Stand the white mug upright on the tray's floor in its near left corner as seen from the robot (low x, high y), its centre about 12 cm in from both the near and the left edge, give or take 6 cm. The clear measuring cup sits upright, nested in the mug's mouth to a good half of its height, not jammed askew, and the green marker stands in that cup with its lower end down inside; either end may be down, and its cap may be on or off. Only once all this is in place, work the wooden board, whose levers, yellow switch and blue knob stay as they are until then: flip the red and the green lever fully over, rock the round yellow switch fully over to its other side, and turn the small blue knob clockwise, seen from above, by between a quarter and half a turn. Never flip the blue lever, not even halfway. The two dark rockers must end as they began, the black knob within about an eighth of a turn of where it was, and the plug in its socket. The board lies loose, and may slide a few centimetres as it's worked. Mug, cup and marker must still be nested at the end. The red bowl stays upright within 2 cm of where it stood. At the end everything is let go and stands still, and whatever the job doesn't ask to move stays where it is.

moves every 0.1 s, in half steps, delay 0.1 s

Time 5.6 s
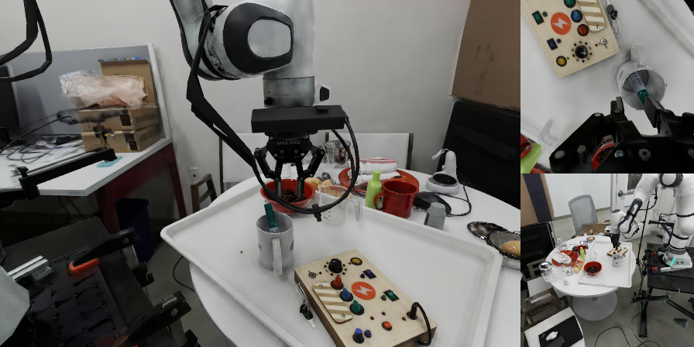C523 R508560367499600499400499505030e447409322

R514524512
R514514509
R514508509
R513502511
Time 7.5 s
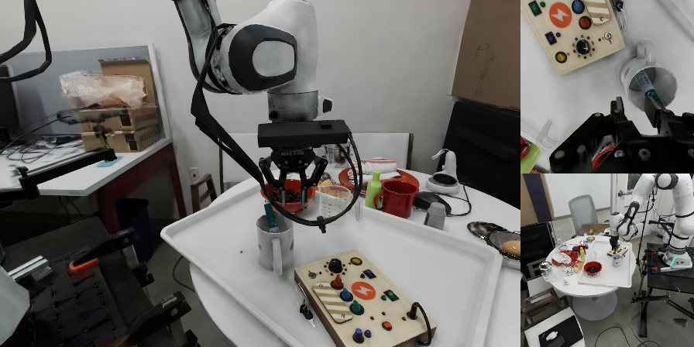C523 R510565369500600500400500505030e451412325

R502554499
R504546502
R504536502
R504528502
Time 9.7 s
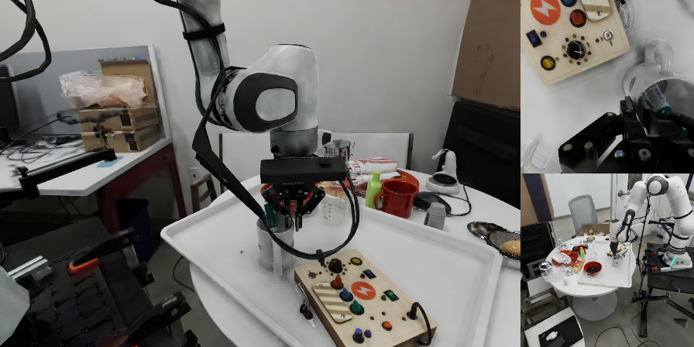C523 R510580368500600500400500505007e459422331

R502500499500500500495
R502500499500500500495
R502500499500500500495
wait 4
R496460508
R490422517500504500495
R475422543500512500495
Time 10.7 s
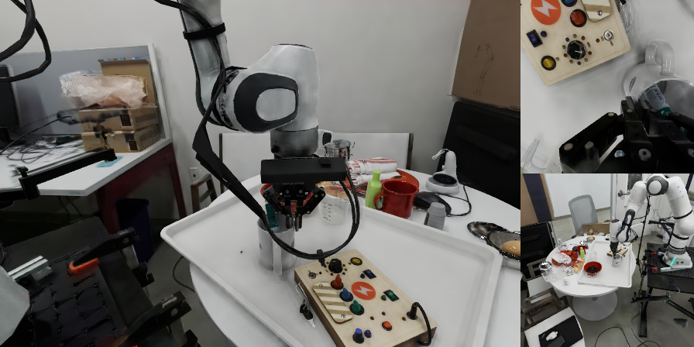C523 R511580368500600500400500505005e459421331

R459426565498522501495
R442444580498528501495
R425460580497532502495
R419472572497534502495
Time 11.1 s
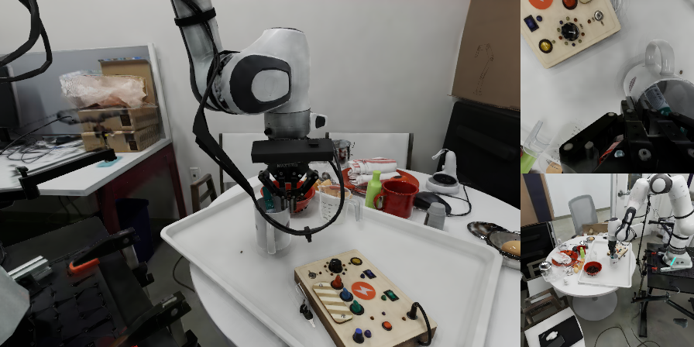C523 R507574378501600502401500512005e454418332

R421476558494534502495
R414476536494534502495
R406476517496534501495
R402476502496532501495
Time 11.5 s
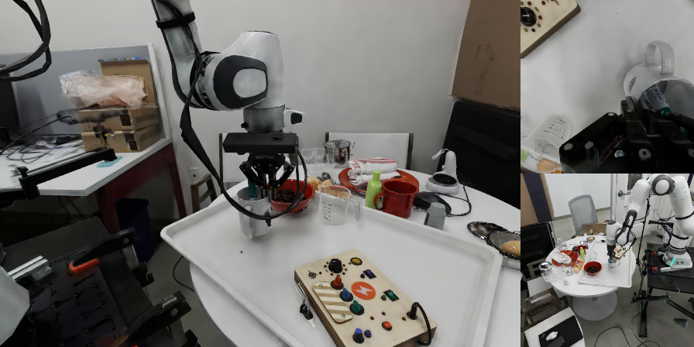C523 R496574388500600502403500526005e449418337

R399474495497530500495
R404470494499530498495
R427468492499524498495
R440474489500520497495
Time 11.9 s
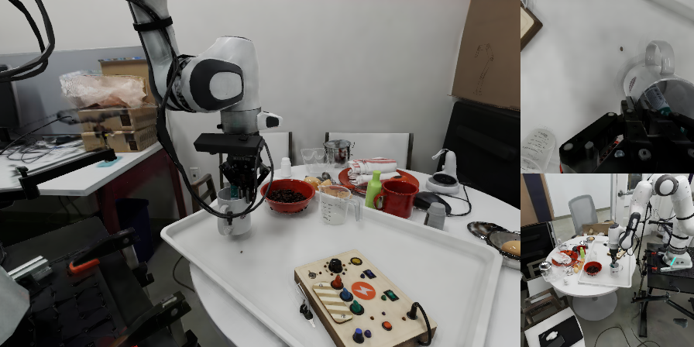C523 R483575390499600500407499538005e443417340

R450482489500518497495
R462496488500516497495
R470504490500512497495
R481504491500508497495
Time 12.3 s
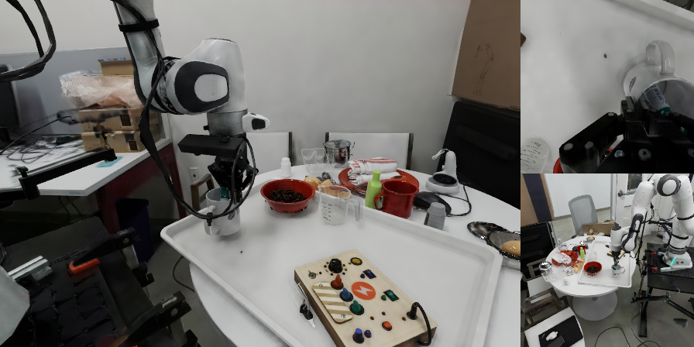C523 R477575390499600500410499543005e441416341

R487508492500508497495
R489510495499506498495
R490510497499506498495
R490504500499506498495
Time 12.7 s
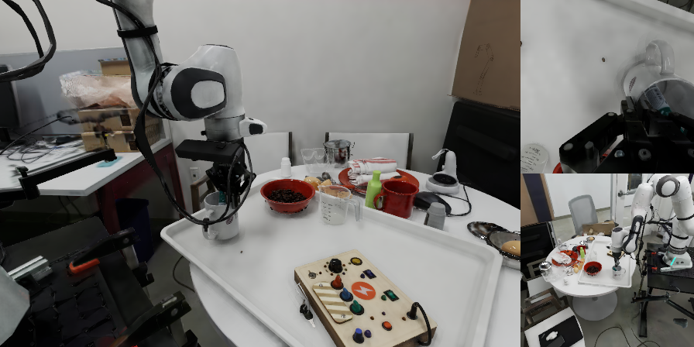C523 R476578389499600500410499544005e441417343

R492504503500506497495
R494504505502506499495
R494504505502506499495
R492504506
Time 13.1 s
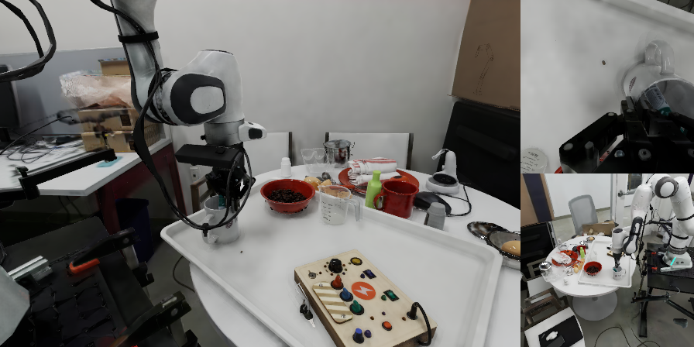C523 R476580388499600500410500544005e442419344

R493500508
R493500508
R495500506
R494500505
R494500505
R494500505
R494500505
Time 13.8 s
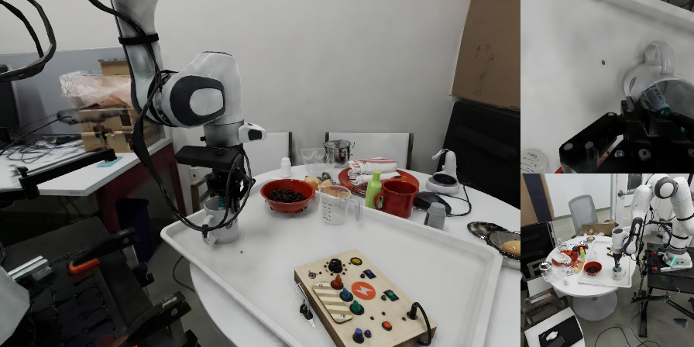C523 R476581389500600500411500545005e442419344

R495500504
R497498502
R496498501
hold
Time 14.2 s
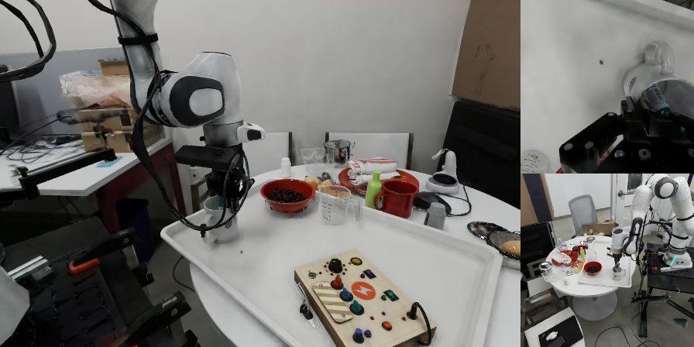C523 R475581389500600500411500546005e442419344

hold
hold
R497498500499498498533
R497498500499498498533
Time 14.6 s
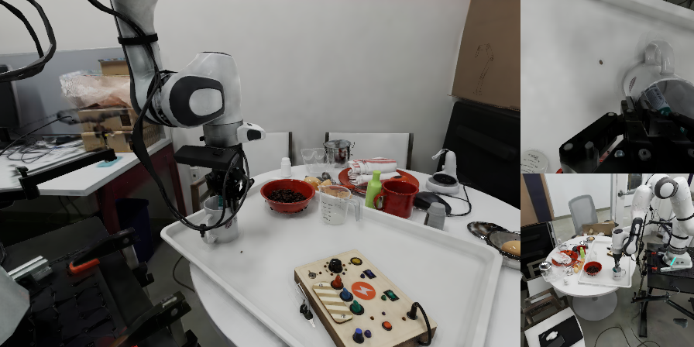C523 R475581389500600500411500547006e442419344

R499498498499500498531
R504498495499500498521
R508452491499500498513
R511406492
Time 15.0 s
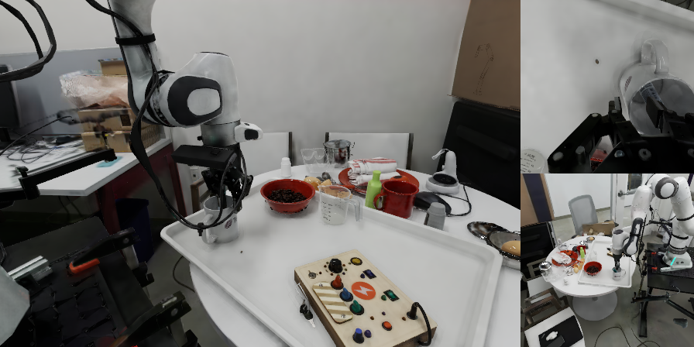C523 R474580390500600500411500546036e441418344

R500384503500490500500
R483376510498482501500
R466406518498468504500
R458440521497456502500
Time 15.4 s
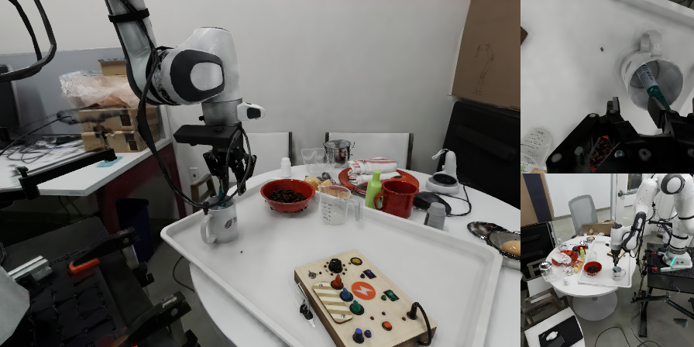C523 R477570393501600501410501544038e437413339

R458472524495448504500
R459492525495444504500
R468502521495450504500
R480506520495456504500
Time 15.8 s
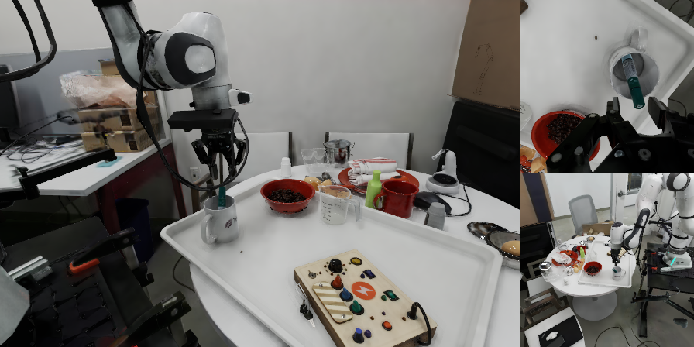C523 R471563398501600502403501524038e433409336

R489522515497468502500
R495536514497478502500
R499536508497486502500
R503538508497490502500
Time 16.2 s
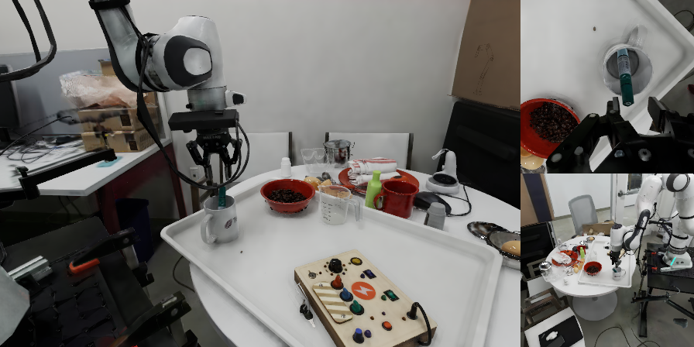C523 R467565401501600501400501508038e434410337

R508536507498492501500
R508534507500494500500
R508528507500494500500
R506526505500494500500
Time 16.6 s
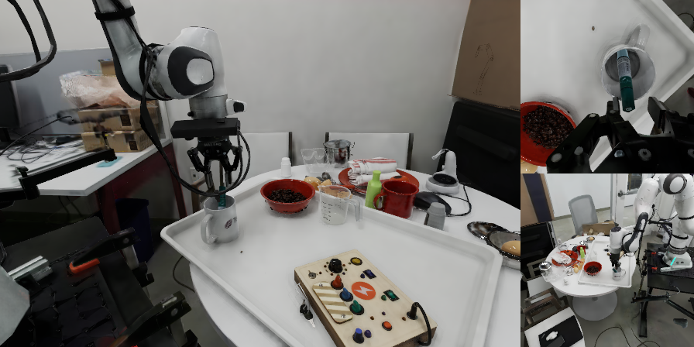C523 R467569401500600500400500507038e435413341

R506524505
R506522505
R506522505
R506522505
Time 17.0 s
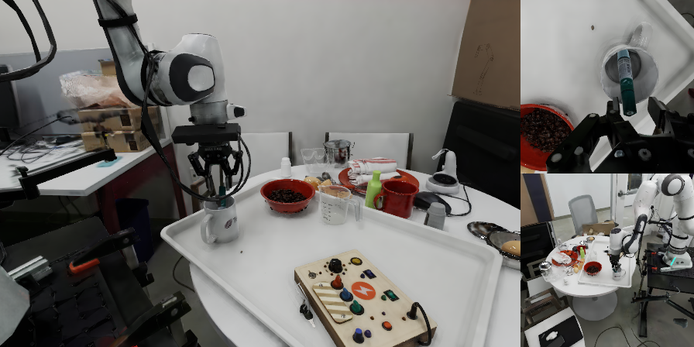C523 R467572401500600500400500507038e436415342

R506518505
R508512504
R508508504
R508506504
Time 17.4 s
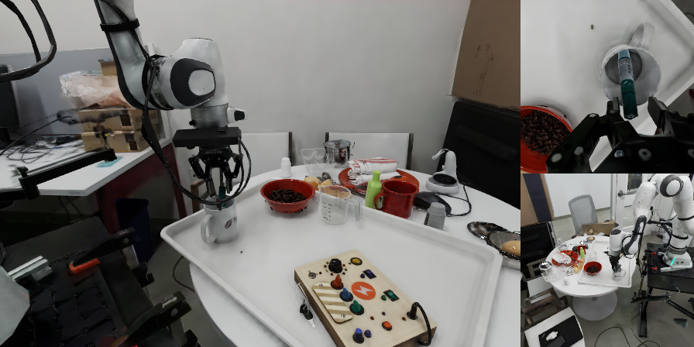C523 R467574401500600499400500507038e437416344

R508506504
R507506502
R507506502
R506504501
hold
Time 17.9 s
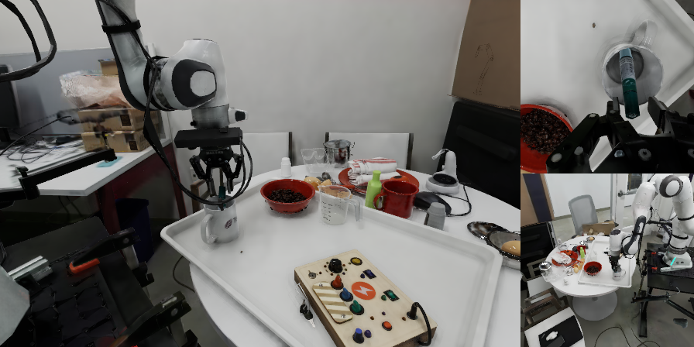C523 R468574402501600500400501506038e437416344

hold
hold
R496498501
R496498501
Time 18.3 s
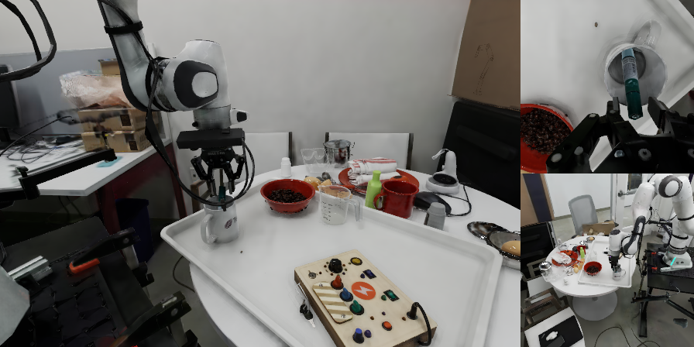C523 R468574402500600500400500505038e438417344

hold
hold
hold
hold
R502498499500500500462
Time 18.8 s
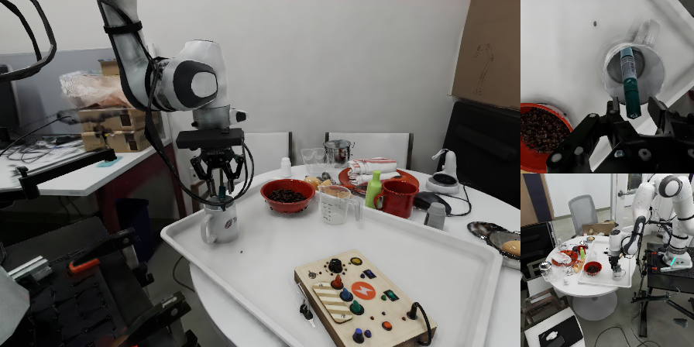C523 R468574402500600500400500504038e438417344

R502498499500500500462
R500498500500500500465
R499498498500500500475
R499498498500500500481
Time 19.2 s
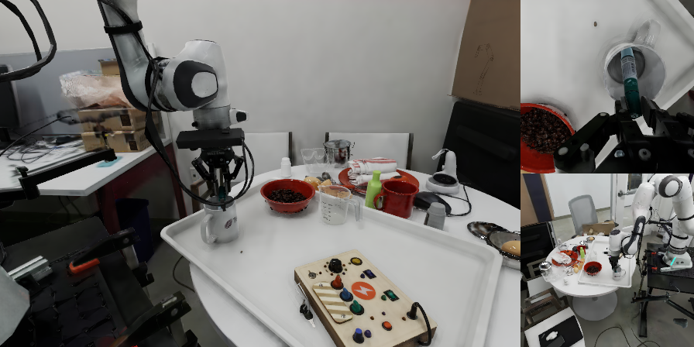C523 R468574402500600500400500505020e438417344

R499498498500500500481
R499498498500500500481
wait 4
R499454506
R500408510
R499366516
R497336512
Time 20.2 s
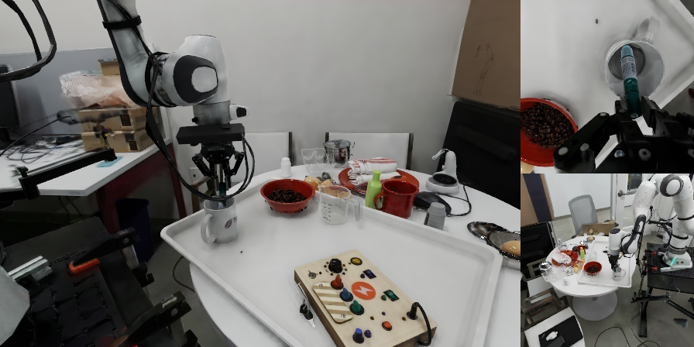C523 R468570404501600501400501504020e436414341

R514336509500502503490
R534350505501502502490
R560400501504504502490
R578446502505504504490
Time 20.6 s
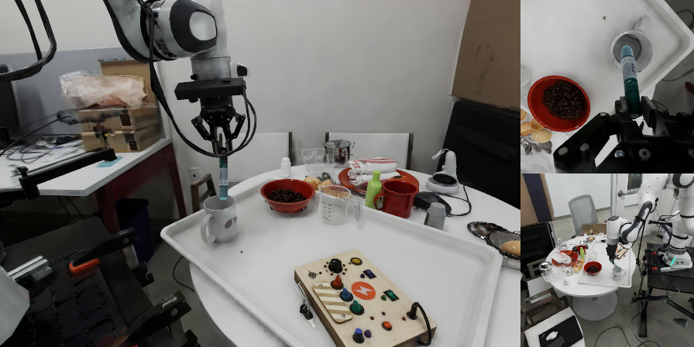C523 R471550407501600502400501504020e431406330

R587482503505504504490
R564502505504502505490
R565508511504502505490
R570512518504502505490
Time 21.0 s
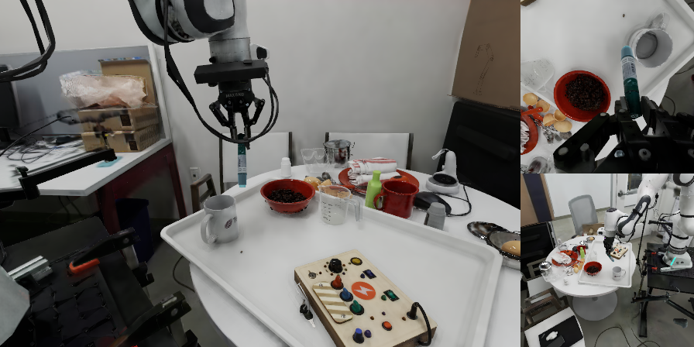C523 R484541406503600506400502506020e432404326

R585510522506502505490
R569512519505502504490
R574512520505502504490
R578512522507502502490
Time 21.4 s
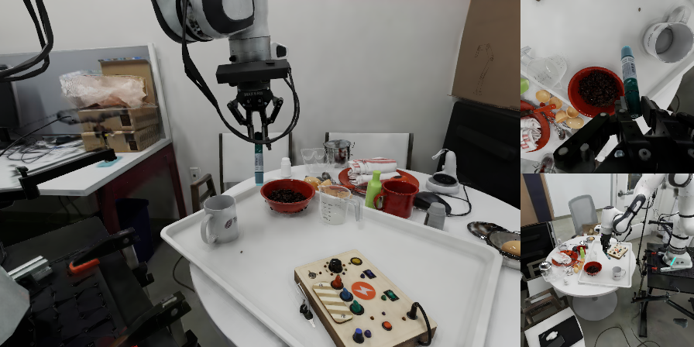C523 R495541407503600509400502508020e436406327

R589510524510502503490
R571510522507502502490
R577512523507502502490
R579512526508502504490
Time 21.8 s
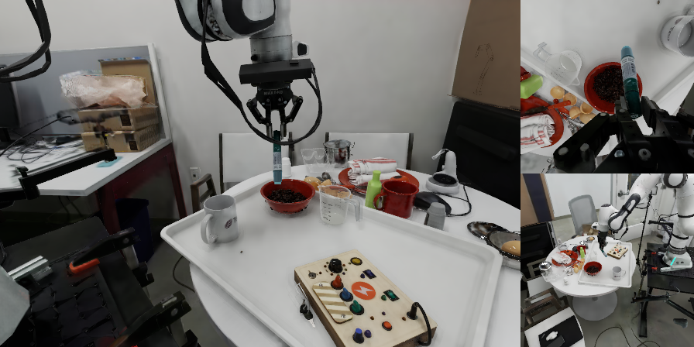C523 R506541407503599513400502509020e441408328

R590512528510502503490
R571512525508502504490
R575514524508502504490
R576514526509502506490
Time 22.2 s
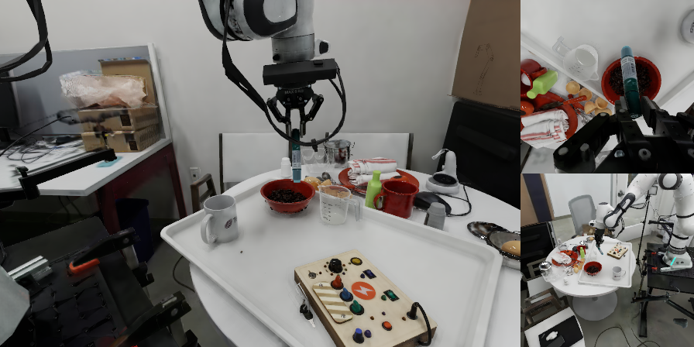C523 R518541408505598517401503511020e446412330

R586512529509502506490
R568512525506502505490
R571512525506500505490
R567512527508500507490
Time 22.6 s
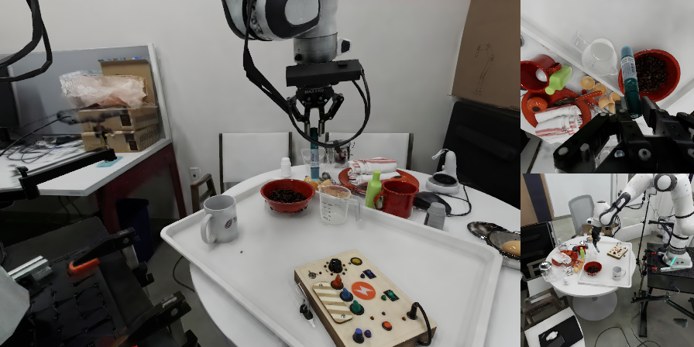C523 R529541409506598520401503512020e451415331

R566512529508500507490
R551512525508500507490
R542520524506500505490
R534524522505500506490
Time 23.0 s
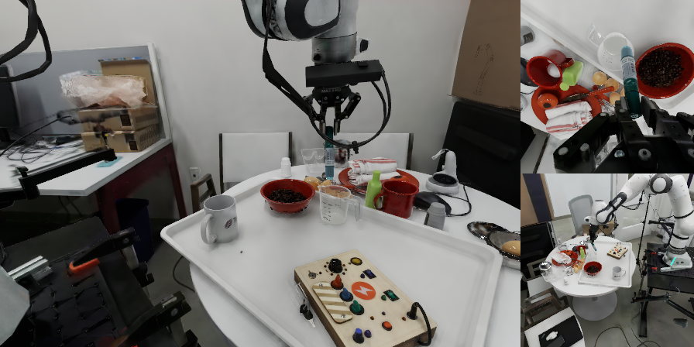C523 R537541410506597523401503513020e455419331

R529526523505500506490
R523524521505498506490
R514526519502498506490
R506526518502498506490
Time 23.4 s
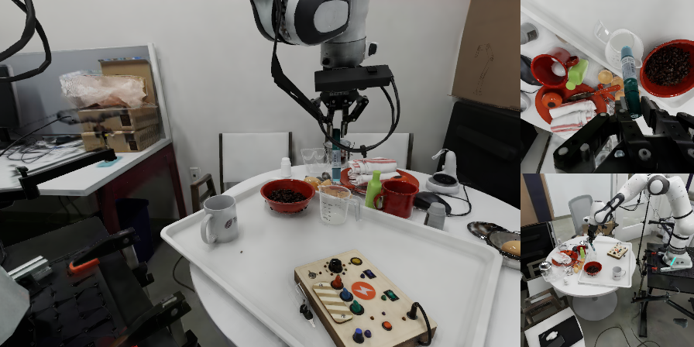C523 R542542411506597525401503514020e458422332

R501528519502498506490
R500526517502498506490
R501528514
R501528514
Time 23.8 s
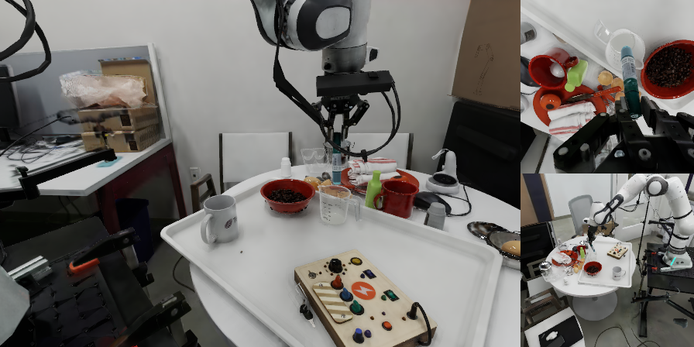C523 R543545412505597524401502513020e460423333

R503524515
R503518515
R505514516
R505510516
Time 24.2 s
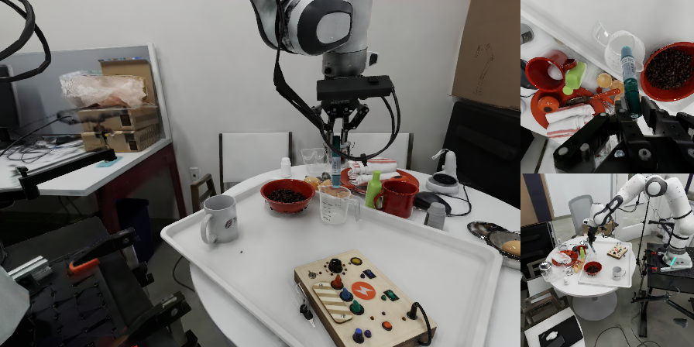C523 R543547411504597524401501513020e461424333

R503510518
R502510516
R502510513
R502510509
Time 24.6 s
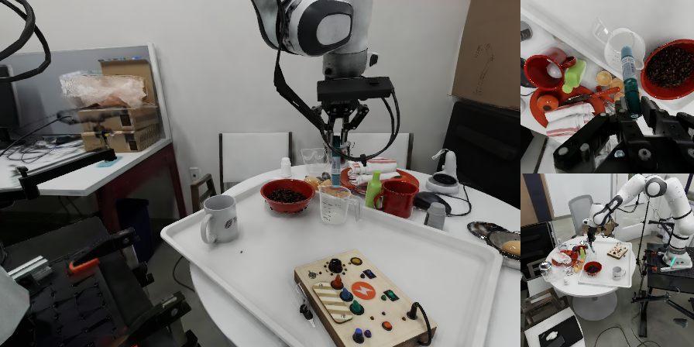C523 R543548413504597525401501513020e461425334

R501506504
hold
hold
R496496498
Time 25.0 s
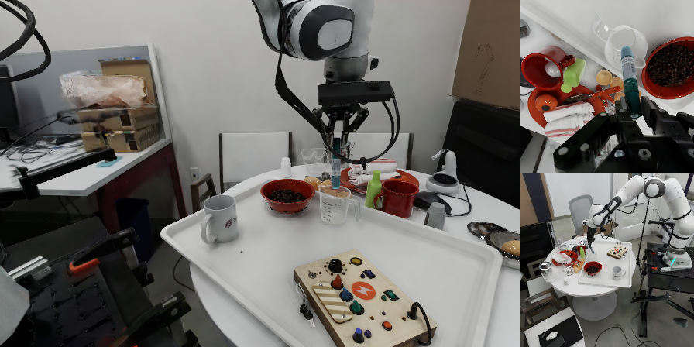C523 R543549414503597526401500513020e462427334

R496496498
R496496498
R498496497
R498496497
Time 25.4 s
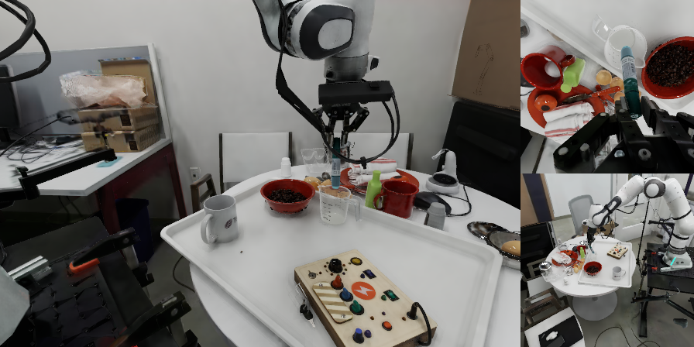C523 R543549414503597526401500513020e462427334

R498496497
R498496497
R498496497
R498496497
R498496497
R498496497
R498498497
hold
R498500497
R498502497
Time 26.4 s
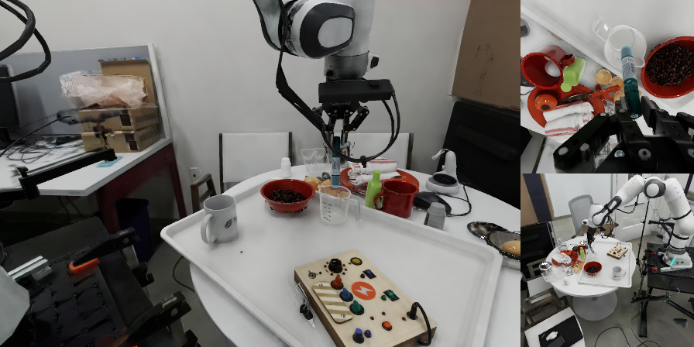C523 R543548414503597526401500513020e462426334

R498502497
R498530497
R498556497
R500580497
R506592501
R512580506
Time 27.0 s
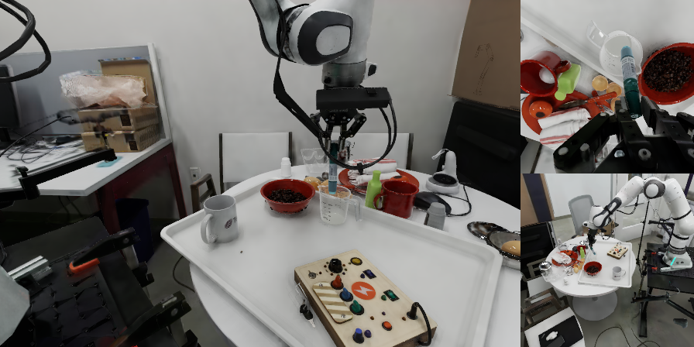C523 R541554412501597524401498513020e463428335

R514572509504502495490
R515560514505502496490
R517552517505500496490
R519538519506500495490
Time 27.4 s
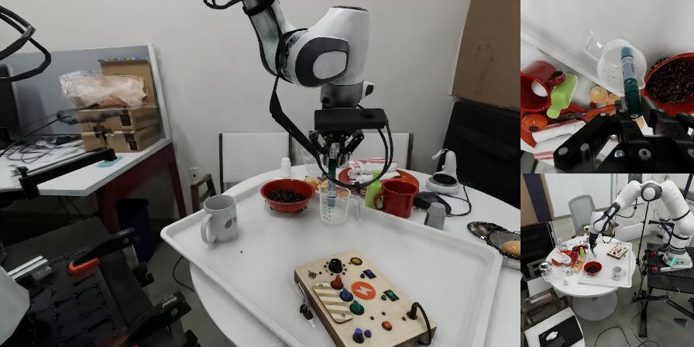C523 R540563411501597523401498513020e465432337

R521534519506500495490
R521532519506500495490
R520532520505500496490
R520530520505502496490
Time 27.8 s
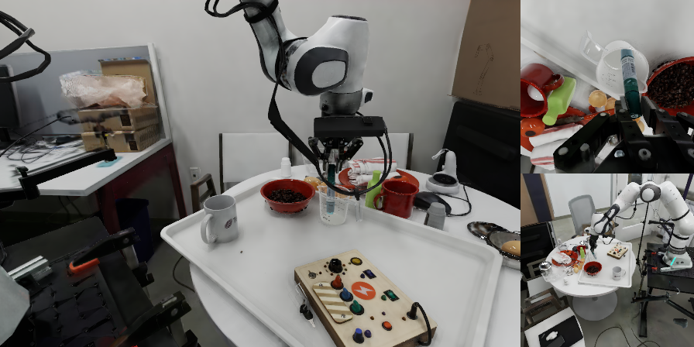C523 R540566410501597523401498513020e466434337

R521530522505502496490
R521532522505502494490
R521528522505502494490
R520528520505500494490
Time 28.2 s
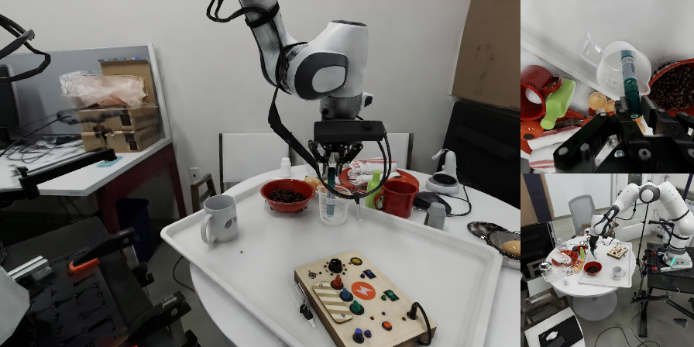C523 R540568410501597523401498513020e467435337

R520526520505500496490
R520522520505500496490
R520518520505500496490
R520516520505500496490
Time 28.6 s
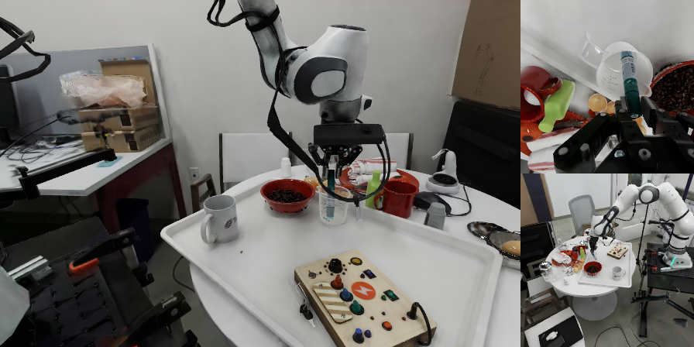C523 R540570411501597523401498513020e468436338

R519516519505500496490
R519516519505500496490
R516516515
R513512511
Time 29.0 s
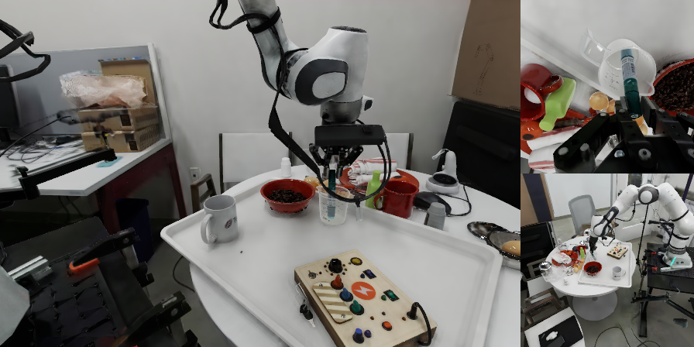C523 R541570412502597524401499512020e468437338

R508508507
R505500504
hold
hold
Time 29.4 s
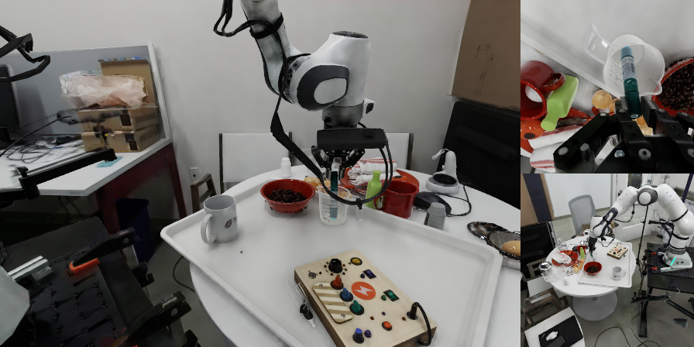C523 R543572413503597526401500513020e469440339

R496498498
R496498498
R496498498
R496498498
R496498498
R496498498
R496498498
R496498498
R498498497
R498498497
R498498497
R498498497
R498498497
R498498497
R498498497500500500515
R498496497500500500515
R498496497500500500515
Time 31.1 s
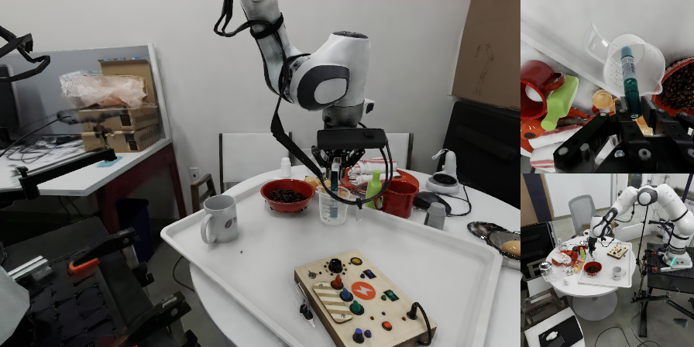C523 R543572413503597526401500513023e469440339

R498496497500500500507
R494456495497500500500
R490418493496498498500
R467422479481490494500
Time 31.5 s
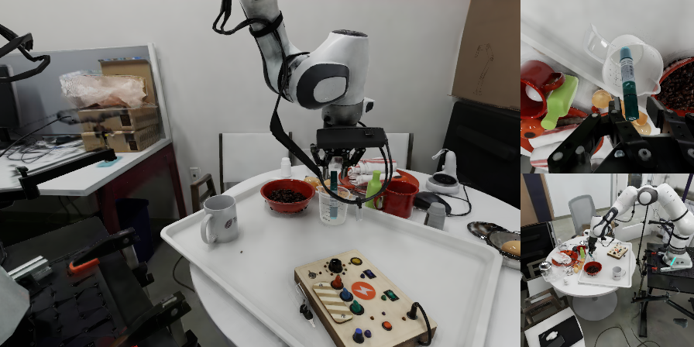C523 R543570413503597526401500513035e468438338

R445442466467482492500
R432476455457480489500
R430502455456480488500
R446522460463486490500
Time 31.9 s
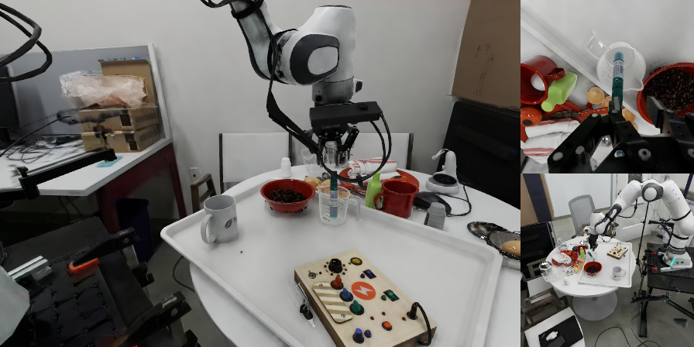C523 R537562410506599515400505502035e461430339

R464534464472492493500
R484546472482498496500
R502554479488502497500
R513564488492502496500
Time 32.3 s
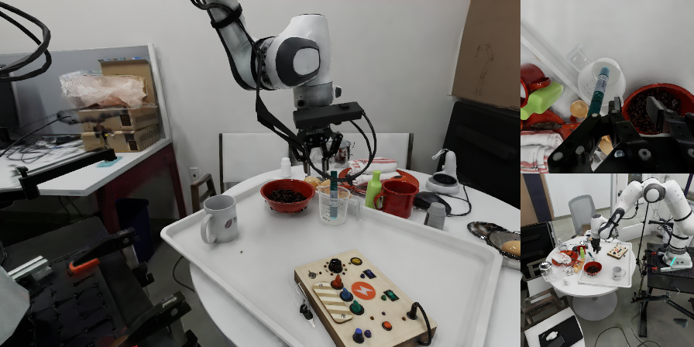C523 R529565407508600504400508495035e456428343

R519568496494502495500
R521562505495502494500
R524556509496504495500
R527548513496504495500
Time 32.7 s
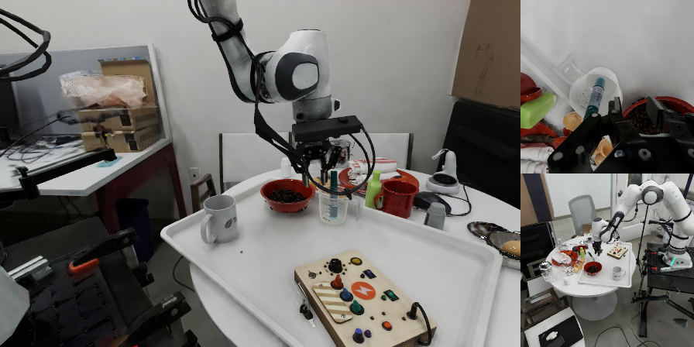C523 R528573403507600502400507494035e458432345

R528542514498504494500
R528536514498504494500
R528536514498504494500
R528534514498504494500
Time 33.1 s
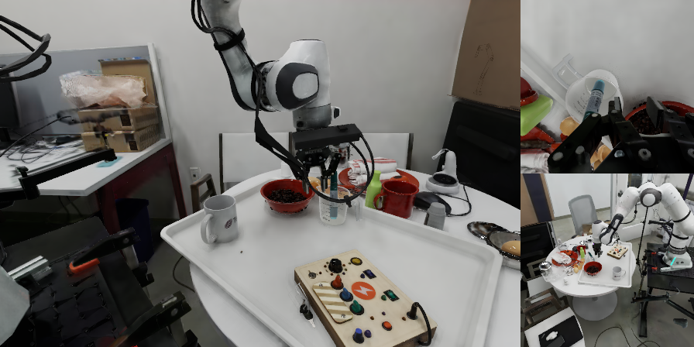C523 R528577403507600501400507494035e459434346

R528534514498504494500
R527534513499504496500
R527532513
R527528513
